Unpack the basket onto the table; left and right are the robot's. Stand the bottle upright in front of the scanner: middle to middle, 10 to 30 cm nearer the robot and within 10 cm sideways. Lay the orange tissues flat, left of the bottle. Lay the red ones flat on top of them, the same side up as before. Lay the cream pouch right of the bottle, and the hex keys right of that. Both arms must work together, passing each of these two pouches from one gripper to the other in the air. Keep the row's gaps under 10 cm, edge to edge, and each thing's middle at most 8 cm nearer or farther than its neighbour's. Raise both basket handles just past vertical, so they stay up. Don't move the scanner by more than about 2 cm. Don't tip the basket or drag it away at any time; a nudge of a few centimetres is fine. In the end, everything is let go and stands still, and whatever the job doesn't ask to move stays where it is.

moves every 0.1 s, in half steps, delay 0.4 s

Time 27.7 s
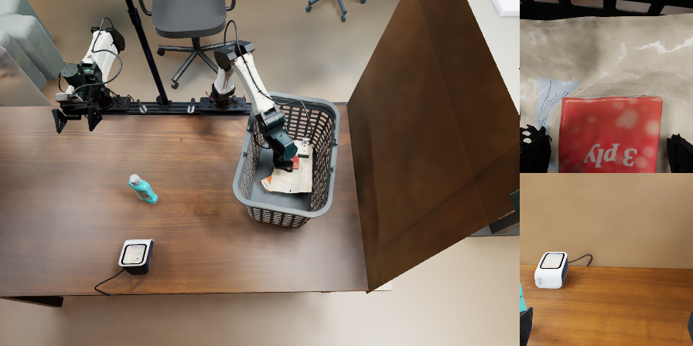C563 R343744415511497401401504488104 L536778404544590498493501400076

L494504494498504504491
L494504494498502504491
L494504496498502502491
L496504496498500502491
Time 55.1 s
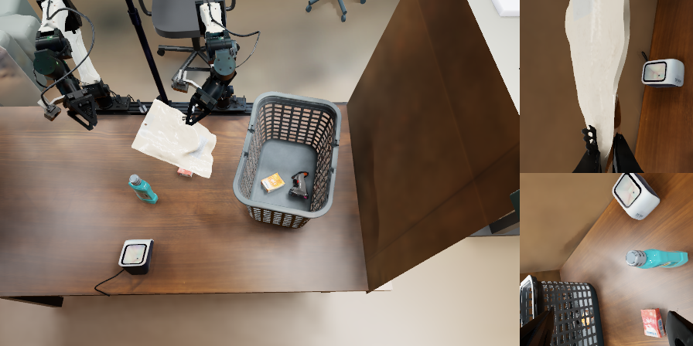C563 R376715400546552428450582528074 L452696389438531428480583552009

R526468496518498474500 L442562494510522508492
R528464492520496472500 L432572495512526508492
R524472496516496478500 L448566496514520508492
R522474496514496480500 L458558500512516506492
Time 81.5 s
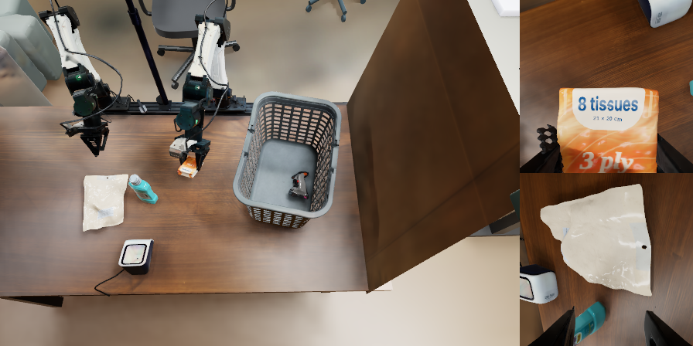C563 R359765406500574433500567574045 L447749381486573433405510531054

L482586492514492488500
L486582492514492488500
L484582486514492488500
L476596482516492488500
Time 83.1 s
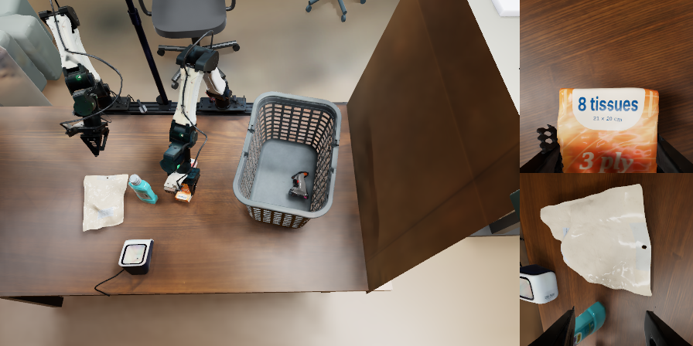C563 R359765406500574433500567574045 L437789377496586450404510525054

L498534498502500490500
L500536502504500490500
L500532502502500490500
L500526500500500492500
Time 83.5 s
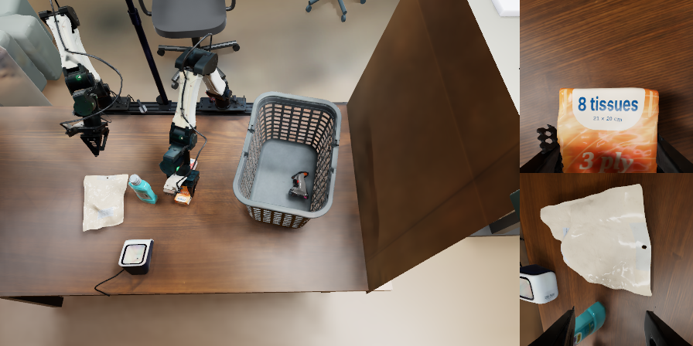C563 R359765406500574433500567574045 L436790375495585448403509524054

L500526502502500492500
L502528506504500490500
L502528506504500490500
L500526506504500490500
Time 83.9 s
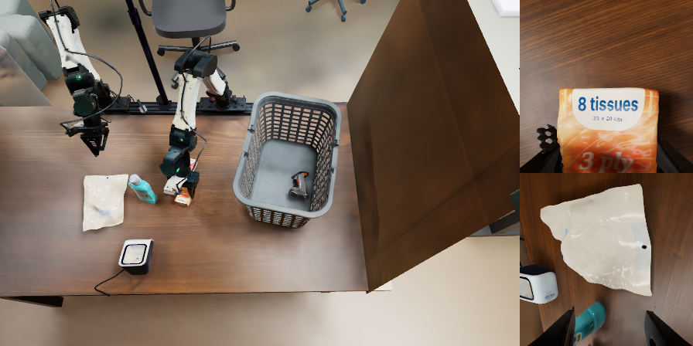C563 R359765406500574433500567574045 L436792374495585448403509524054

L500520504502500492500
L500510500
hold
hold
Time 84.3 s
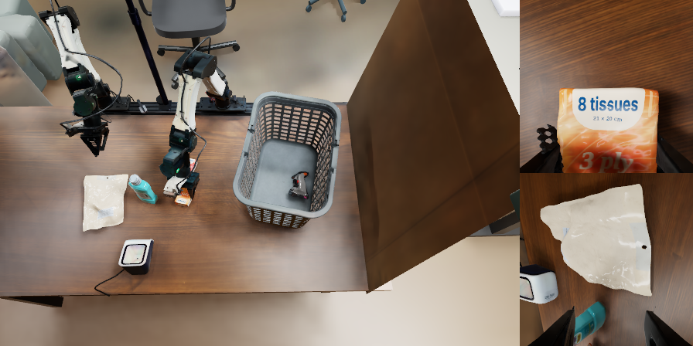C563 R359765406500574433500567574045 L436793374496586448403510524054

hold
hold
L500502502500500500525
L500502502500500500525
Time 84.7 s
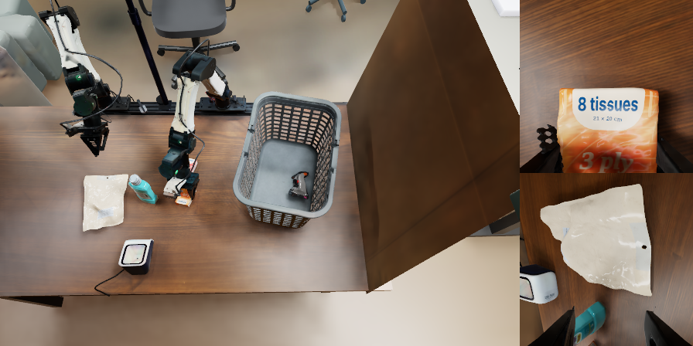C563 R359765406500574433500567574045 L436795374499586449404513524054

L500502502500500500515
hold
hold
hold
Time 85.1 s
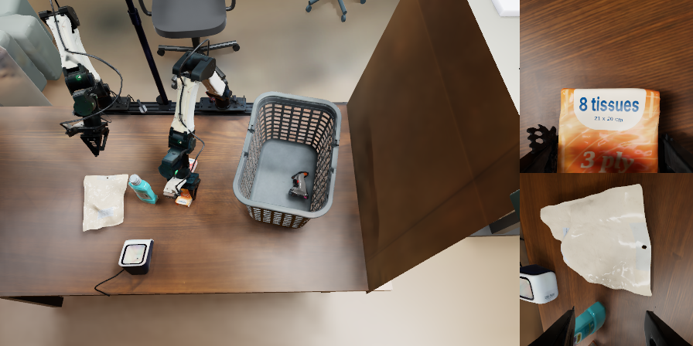C563 R359765406500574433500567574045 L436795374499586448404513524071

L500492506
L500482508
L500460520
L500438530
L498416548496500504500
L496398554490498510500
L497410566488496512500
L497428570490496512500
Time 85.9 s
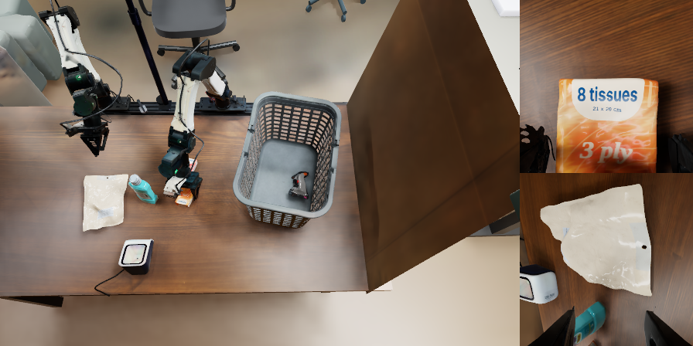C563 R359765406500574433500567574045 L436795377500587451404514525078

L497446576494496512500
L499454574494496512500
L499458568492494514500
L498464558492494512500
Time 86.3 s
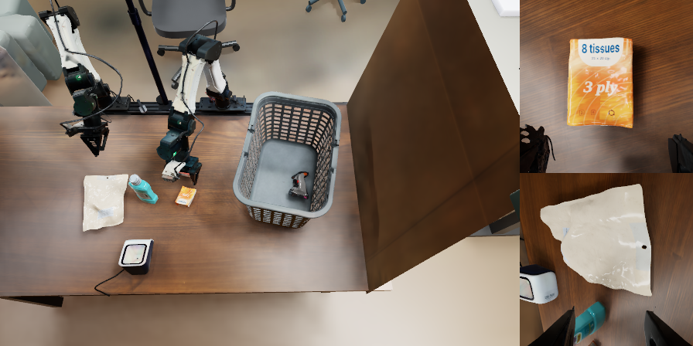C563 R359765406500574433500567574045 L436783387497586449404512525078

L498470548494494512500
L500478530496496508500
L502482526496496508500
L500486526496496506500
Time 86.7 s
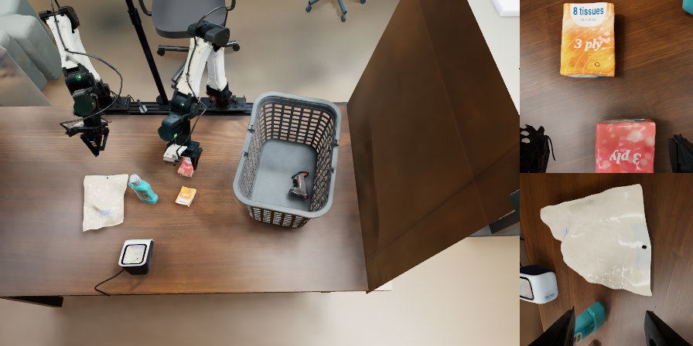C563 R359765406500574433500567574045 L435778400494585447404508525078

L500486526496496508500
L500486522496496506500
L502486520498496506500
L502486516498496506500
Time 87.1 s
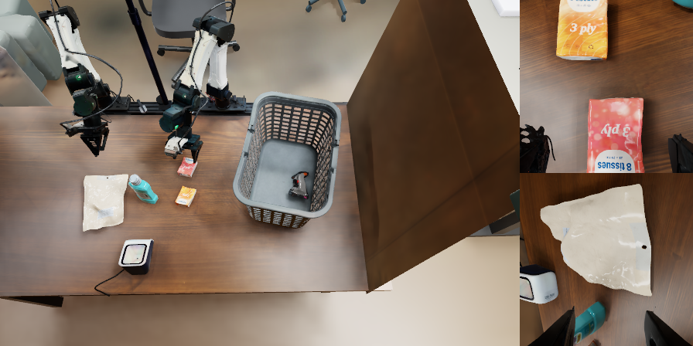C563 R359765406500574433500567574045 L435776406492584446403506524078

L502492514496496506500
L500498512496498506500
L500496508496498506500
L500488500496498506500
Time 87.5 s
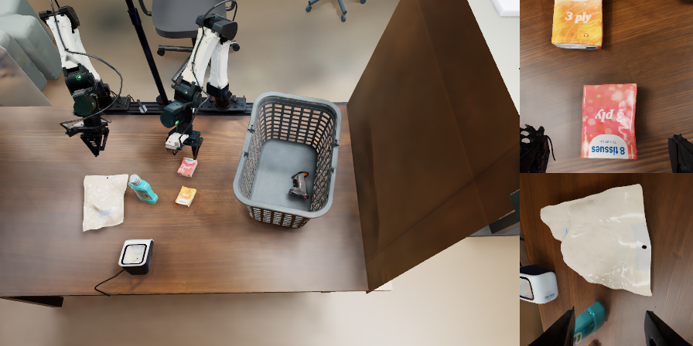C563 R359765406500574433500567574045 L435776409490583445403504524078

L498482498494498506500
L498482496494498506500
L498484496494498506500
L498484496496498506500
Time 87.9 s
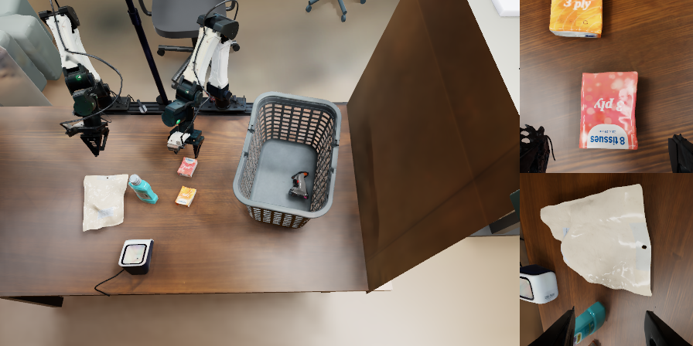C563 R359765406500574433500567574045 L436778411490584446403504523078

L498488498
L498492500
L498496500
hold
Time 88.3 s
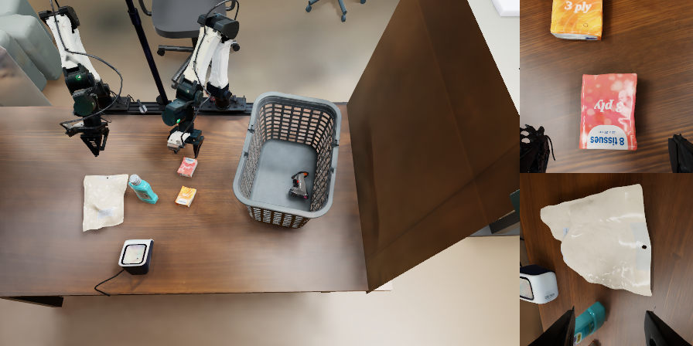C563 R359765406500574433500567574045 L436777411490583445403503523078

hold
hold
L498506500
L498514498
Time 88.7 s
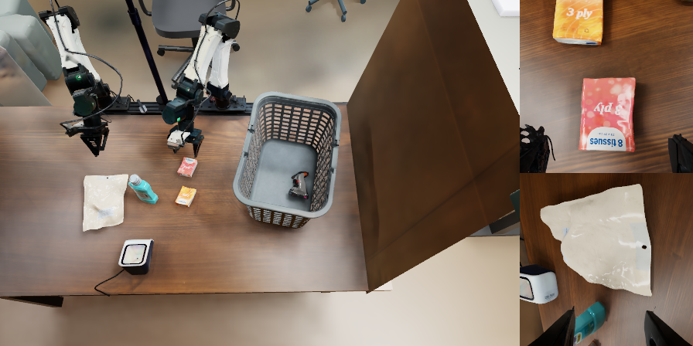C563 R359765406500574433500567574045 L435776411489582444403502522078

L498534496500502500500
L500556496502504498500
L504574500506506496500
L504578498508506496500
L506572492506504496500
L504568490506504494500
L506558490506504494500
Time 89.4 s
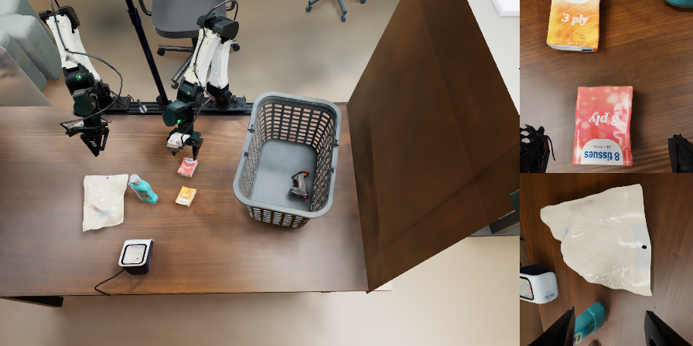C563 R359765406500574433500567574045 L434778409487580441403501522078

L506550490506504494500
L508540494506502496500
L508532498506502496500
L508522500
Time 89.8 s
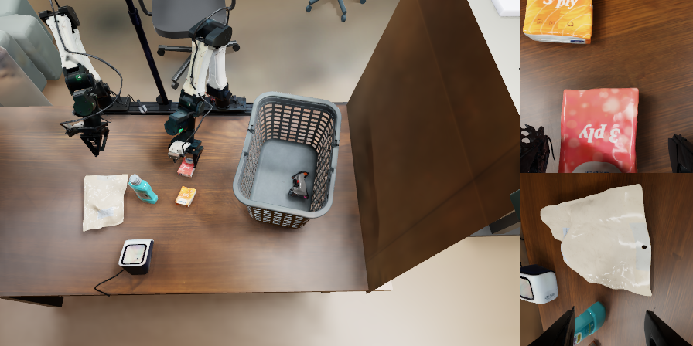C563 R359765406500574433500567574045 L433789407486580442403500524078

L508516500
L506512500502502498495
L506512498502502498495
L508512500502502498491
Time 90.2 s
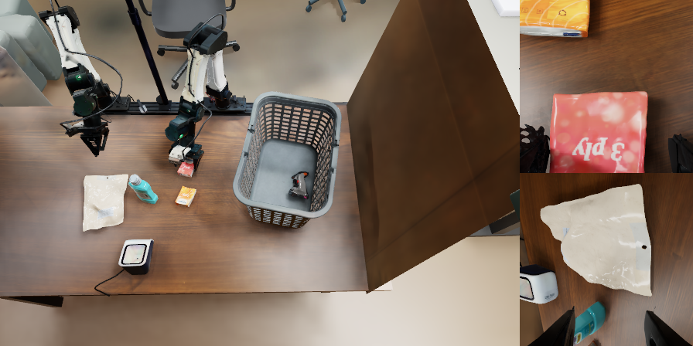C563 R359765406500574433500567574045 L433794405487581443403501524078

L506510502502502496491
L504506502500500498491
L502506502500500498491
L502504502500500498491
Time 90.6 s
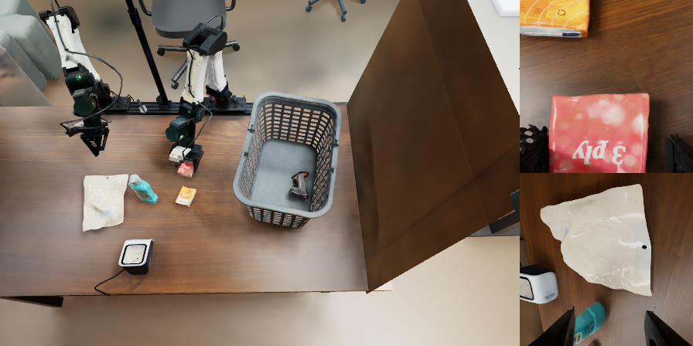C563 R359765406500574433500567574045 L433794405486582444403501525073

L502502502500500500491
L502500500500500500491
L500500500500500500491
L500498500500498500491
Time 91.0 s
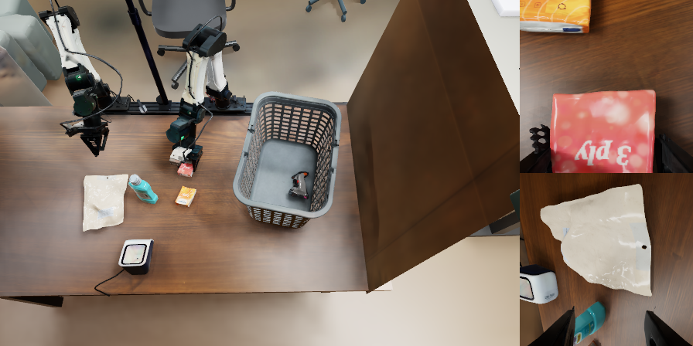C563 R359765406500574433500567574045 L434795405487582444403502525059

L500498500500498500491
L500498500500498500495
L500500500500500500495
L500490500500500500495
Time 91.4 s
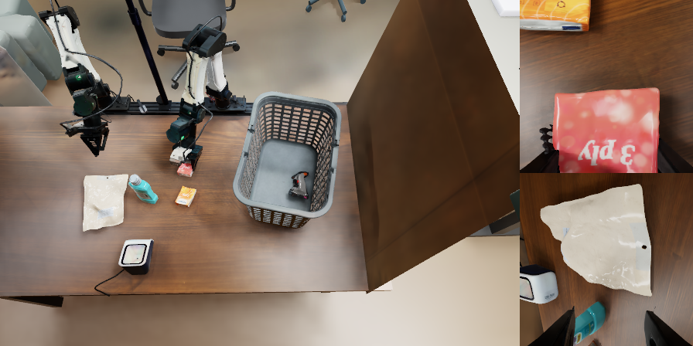C563 R359765406500574433500567574045 L434796405487582444403502526051

L500480500500500500506
L498452498
L496428492
L490400466492500506500
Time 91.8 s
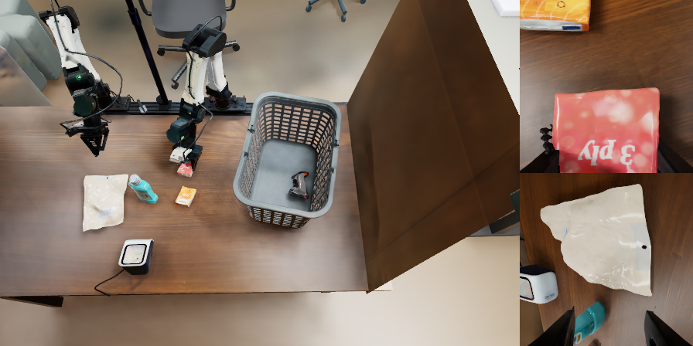C563 R359765406500574433500567574045 L434796405487582444403502526051

L484380444486498508500
L486406448486498508500
L488438464486500506500
L492466480490500504500
